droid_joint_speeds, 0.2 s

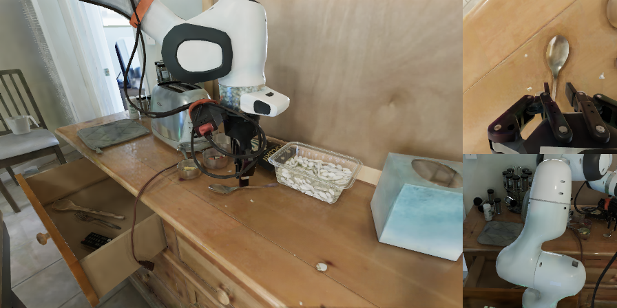R joints -6 27 -22 -105 12 130 -3, 584 -277 36, -1 0 -100, 48 88 0, 30. Camera 282 -590 339, 57 66 -48, 75 -66 -1

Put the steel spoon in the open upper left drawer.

[-0.02, 0.05, 0.02, -0.02, 0.02, 0.07, -0.01, 0.66]
